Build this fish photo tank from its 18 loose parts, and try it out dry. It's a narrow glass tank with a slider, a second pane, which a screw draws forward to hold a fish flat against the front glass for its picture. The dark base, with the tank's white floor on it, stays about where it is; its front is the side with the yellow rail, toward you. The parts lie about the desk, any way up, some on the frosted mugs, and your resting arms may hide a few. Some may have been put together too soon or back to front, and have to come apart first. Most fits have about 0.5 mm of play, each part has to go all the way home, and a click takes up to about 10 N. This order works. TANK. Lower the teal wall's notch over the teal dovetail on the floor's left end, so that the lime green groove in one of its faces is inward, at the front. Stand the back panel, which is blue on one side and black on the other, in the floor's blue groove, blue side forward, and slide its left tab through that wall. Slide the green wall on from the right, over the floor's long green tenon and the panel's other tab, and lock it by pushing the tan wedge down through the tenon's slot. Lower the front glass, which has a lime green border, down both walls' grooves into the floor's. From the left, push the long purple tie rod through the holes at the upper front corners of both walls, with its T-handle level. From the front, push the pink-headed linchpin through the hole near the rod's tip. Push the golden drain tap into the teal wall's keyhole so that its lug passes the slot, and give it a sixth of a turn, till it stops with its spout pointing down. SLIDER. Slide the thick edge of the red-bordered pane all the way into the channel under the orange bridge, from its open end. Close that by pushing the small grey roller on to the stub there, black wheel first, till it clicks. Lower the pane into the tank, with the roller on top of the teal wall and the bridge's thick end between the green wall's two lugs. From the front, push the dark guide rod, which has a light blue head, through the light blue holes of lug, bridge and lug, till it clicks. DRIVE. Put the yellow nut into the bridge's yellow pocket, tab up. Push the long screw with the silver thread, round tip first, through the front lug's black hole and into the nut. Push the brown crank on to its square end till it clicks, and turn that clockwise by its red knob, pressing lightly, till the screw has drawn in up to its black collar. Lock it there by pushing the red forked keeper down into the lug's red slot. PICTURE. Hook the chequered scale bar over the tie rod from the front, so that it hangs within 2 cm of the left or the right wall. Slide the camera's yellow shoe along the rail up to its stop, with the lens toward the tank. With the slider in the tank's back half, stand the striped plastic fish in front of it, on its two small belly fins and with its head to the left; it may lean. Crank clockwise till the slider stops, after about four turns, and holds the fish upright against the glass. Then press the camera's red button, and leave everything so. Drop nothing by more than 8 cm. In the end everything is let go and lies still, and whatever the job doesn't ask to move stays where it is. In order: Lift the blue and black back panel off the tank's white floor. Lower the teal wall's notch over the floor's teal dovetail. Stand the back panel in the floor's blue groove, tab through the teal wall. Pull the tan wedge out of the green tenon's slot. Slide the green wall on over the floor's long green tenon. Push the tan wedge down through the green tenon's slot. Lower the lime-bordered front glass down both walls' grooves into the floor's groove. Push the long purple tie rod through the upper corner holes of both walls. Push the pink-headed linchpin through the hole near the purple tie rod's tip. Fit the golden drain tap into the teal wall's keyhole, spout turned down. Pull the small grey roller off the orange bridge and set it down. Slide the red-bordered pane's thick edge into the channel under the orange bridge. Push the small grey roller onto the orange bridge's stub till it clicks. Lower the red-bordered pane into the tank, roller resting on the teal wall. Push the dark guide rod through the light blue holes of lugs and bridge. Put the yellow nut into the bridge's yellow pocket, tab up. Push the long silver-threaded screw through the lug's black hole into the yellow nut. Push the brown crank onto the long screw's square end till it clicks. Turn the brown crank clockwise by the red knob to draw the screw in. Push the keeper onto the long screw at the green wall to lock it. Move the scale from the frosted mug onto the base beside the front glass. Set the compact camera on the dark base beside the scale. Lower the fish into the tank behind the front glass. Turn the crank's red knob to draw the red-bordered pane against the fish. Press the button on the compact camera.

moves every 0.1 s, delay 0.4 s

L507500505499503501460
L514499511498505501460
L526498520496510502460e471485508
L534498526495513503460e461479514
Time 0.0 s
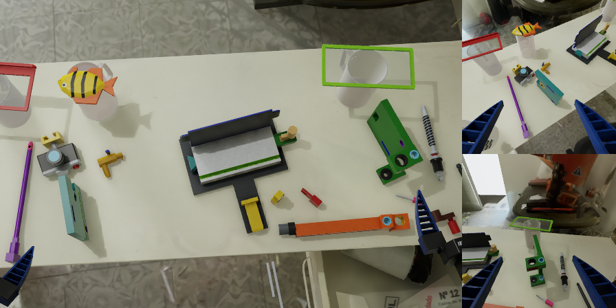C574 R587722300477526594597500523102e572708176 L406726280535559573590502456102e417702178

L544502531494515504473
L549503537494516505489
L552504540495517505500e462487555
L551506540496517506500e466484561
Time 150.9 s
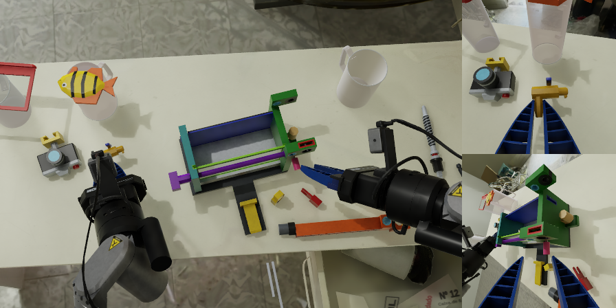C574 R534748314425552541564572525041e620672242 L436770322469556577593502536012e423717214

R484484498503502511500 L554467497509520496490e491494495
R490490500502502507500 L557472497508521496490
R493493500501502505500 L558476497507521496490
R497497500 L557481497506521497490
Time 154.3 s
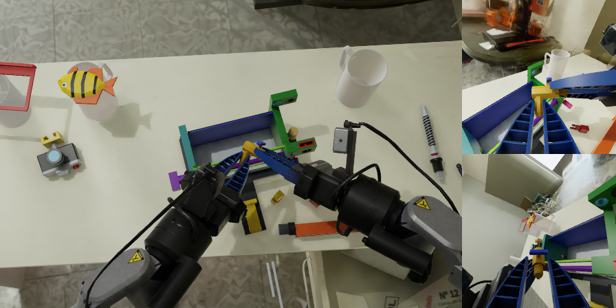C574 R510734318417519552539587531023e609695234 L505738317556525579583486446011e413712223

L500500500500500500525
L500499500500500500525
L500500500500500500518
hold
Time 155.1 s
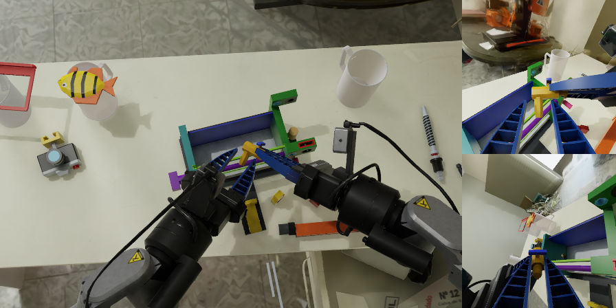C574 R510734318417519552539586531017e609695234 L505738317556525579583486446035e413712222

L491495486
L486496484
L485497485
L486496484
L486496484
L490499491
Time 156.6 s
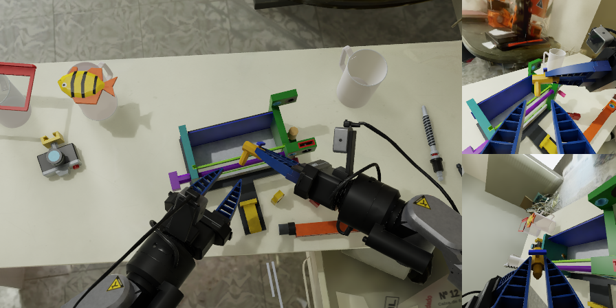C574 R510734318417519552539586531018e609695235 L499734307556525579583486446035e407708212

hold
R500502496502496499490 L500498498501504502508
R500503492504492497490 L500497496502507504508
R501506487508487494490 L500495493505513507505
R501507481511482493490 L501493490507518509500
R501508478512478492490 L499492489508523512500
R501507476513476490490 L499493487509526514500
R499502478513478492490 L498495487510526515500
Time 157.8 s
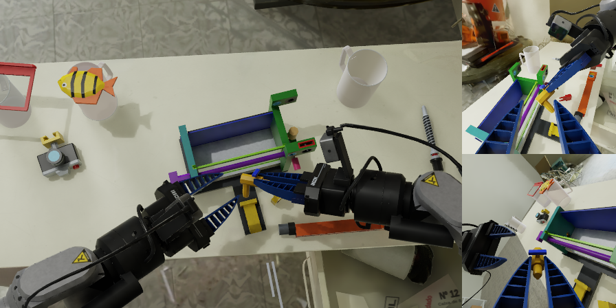C574 R509738306406525522533572561018e609690242 L498730302577527558558508419043e392689226

R498496496503494499490 L502505494505512507500
R499499498501497499490 L502504495503508505500
L501503497503505503500
L500502497501503501500
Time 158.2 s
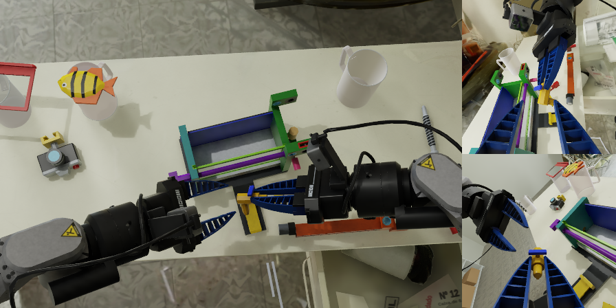C574 R508736298404529501519561577018e608687248 L498731296586537534524528407043e388674239

L500501498
hold
hold
L507504502
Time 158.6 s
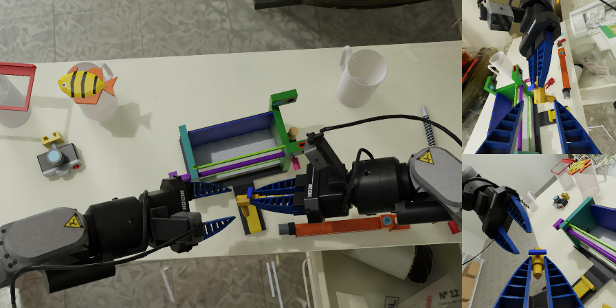C574 R507735297405530497517559579018e608686249 L498732294587541527513534407043e389670244

L513508504
L520508504
L522508504
L518506503
L514504501
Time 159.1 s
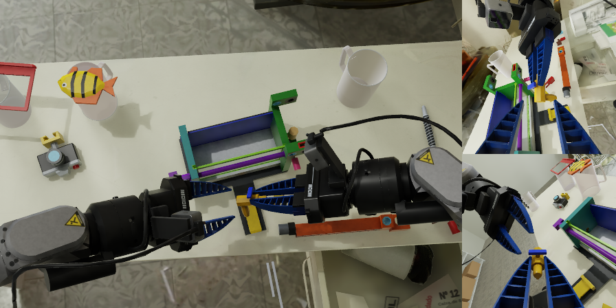C574 R507735297405530497517559579018e608686249 L499733295587542527513534407043e390670245

L509503500
L507501498
L505501498500501500464
L505500498500501500464
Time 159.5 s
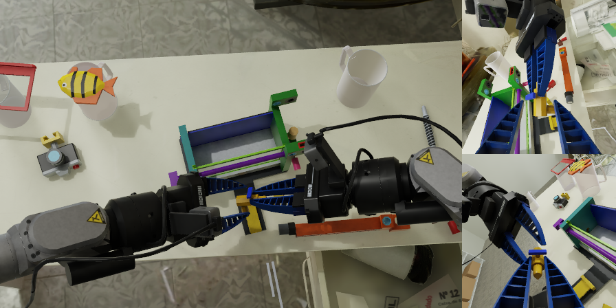C574 R507735297405530497516559579018e608686249 L505736297587542527513534407043e394674250

L504500498500500499478
L504499499501500499487
L504499499501500500487
L503499499500501500488
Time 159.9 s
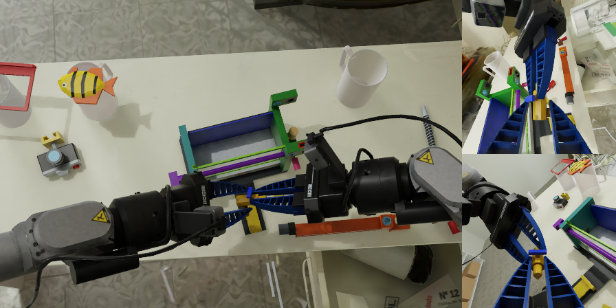C574 R507735297405530498517559579018e608686249 L506737297587542527512534407025e395674251

R499499499500500500525 L503498499
R499499499500500500525 L502499499
R500500500500500500517
R501501502
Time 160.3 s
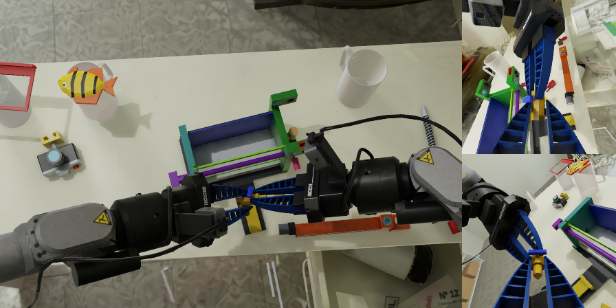C574 R507735297405530498517559579018e608686250 L506737297587542527513534407020e395674251

hold
hold
hold
R508498501
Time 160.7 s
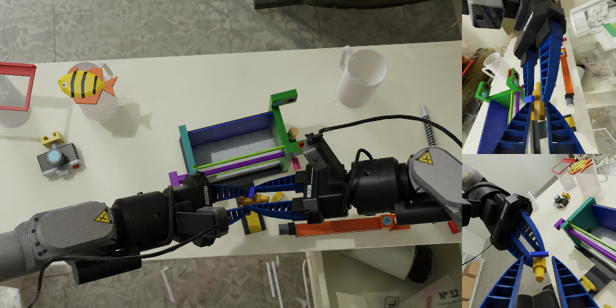C574 R507735297405530497516559579041e608686249 L507737297587542527512534407019e395674252

R516495501
R521494503
R521494503
R521495503
R521495502
R513497502
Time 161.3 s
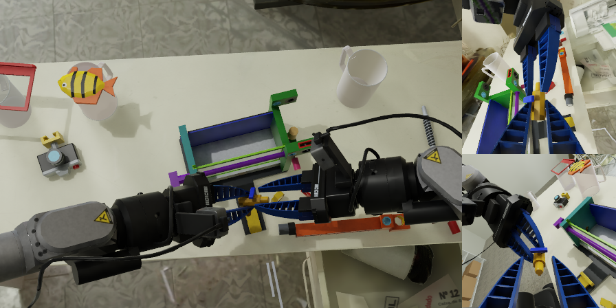C574 R511734297405530497516560579041e609684249 L507737297587542526512534407019e395674252

R505499502
hold
hold
L492499504498499500490
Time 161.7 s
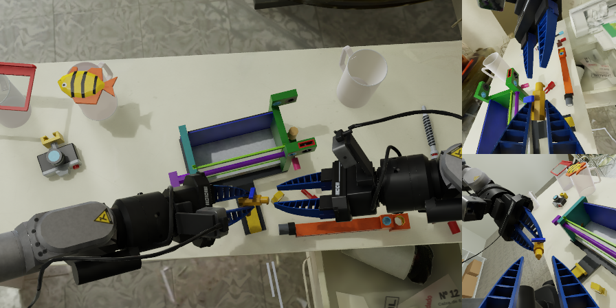C574 R518731297405530497516560579041e612682247 L507737297587542526512534407019e395674252

L484498507496498501490
L467498516494496504490
L456499520491496505490
L445505524490495506490
L438509525489494507490
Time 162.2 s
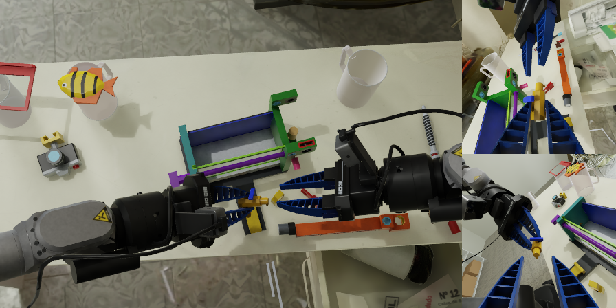C574 R519731297405530497517559579041e612681247 L506737297587542525512532406019e395673252

L438519526489494508490
L441525527491494508490
L453535526491494507490
L465542525490494506490
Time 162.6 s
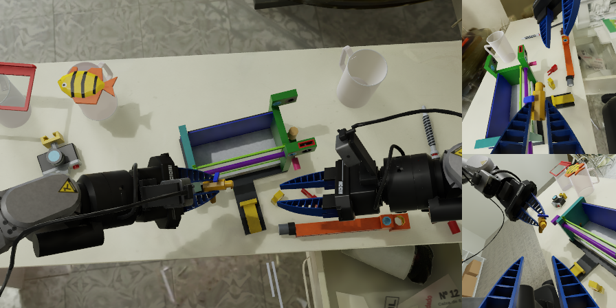C574 R519731297405530497516559579041e612681247 L488738305583551523515519403019e392664251

L485543518491496505490e518529518
L497543515492496504490e521531517
L509535507494497502490
L510529502495497502490
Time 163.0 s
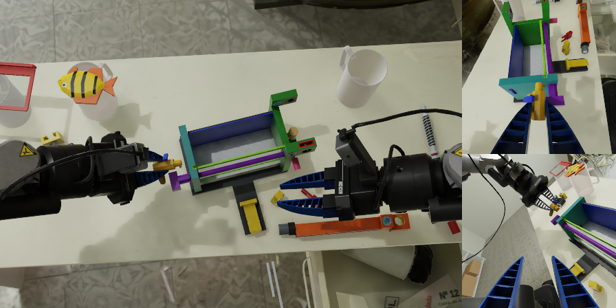C574 R519731297405530497516559579041e612681247 L468747315575562522521509403019e393663253

L508520500496499501490
L505513500498499501490
L502506500
L502502500
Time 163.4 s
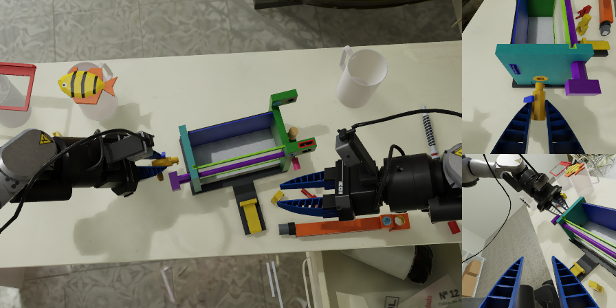C574 R519731297405530497516559579041e612681247 L465766321569570518527498404019e401674260

L502501500
L502501499
hold
hold
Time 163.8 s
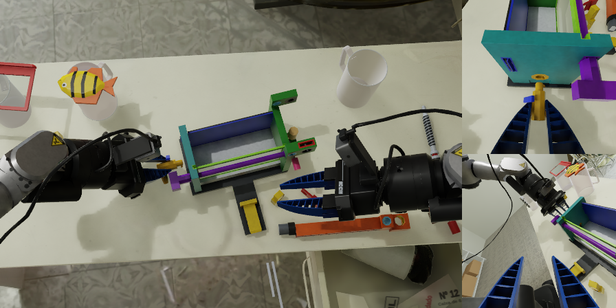C574 R519731297405530497517559579041e612681247 L466770321568571517529496404019e404677261

L503500500
L504500500
L505500500499501500490
L503500501
L503500502
L503500501
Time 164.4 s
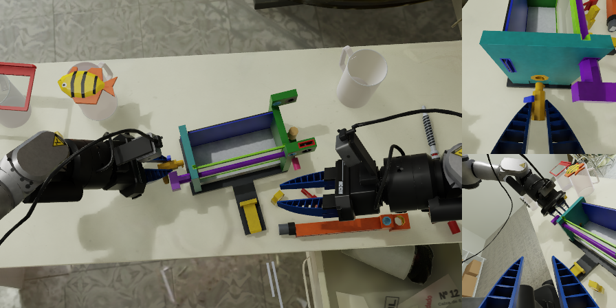C574 R519731297405530497517559579041e612681247 L467771321568571517529496404019e404677262

L504500501
L502500501
L503500501
L504500501
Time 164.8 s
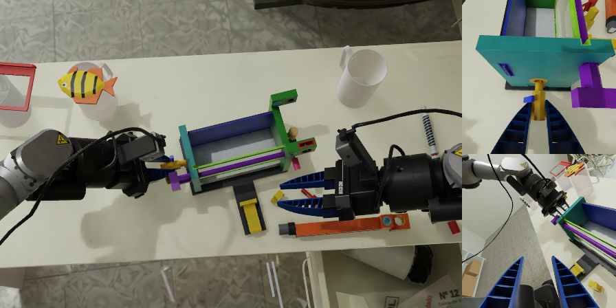C574 R519731297405530497517559579041e612681247 L468771321568571516528495404019e405677262

L505499501
L504499501
L504499501
L504499501
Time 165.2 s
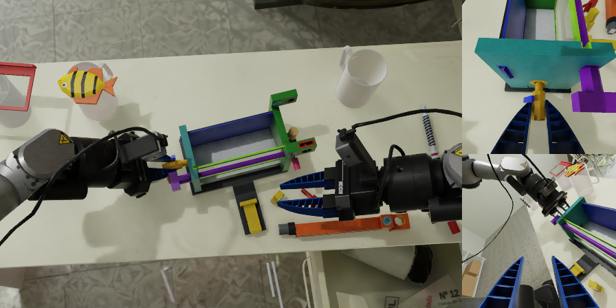C574 R519731297405530497517559579041e612681247 L469771321568572516528495404019e405677263

L504499501
L504499501
L504499501
L504499501
L504499501
L504499501
L504499501
L504499501
L504499501
L504499501
L504499501
L503498501
L501498500
L500498500499500500490
L498498500
L496498500
L498499500
L499499501
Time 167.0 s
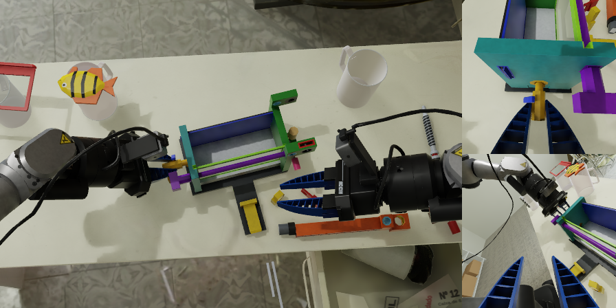C574 R519731297405530497517559579041e612681247 L469771321568572516528495404019e406677263

L500499502
L502499502
L503499501
L504499501
L503499501
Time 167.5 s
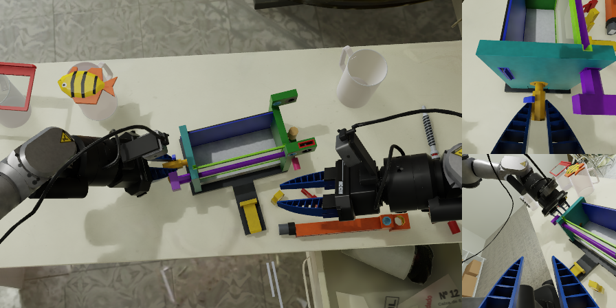C574 R519731297405530497517559579041e612681247 L469770321568572515528494404019e406676263

hold
hold
hold
L502499501500500501490
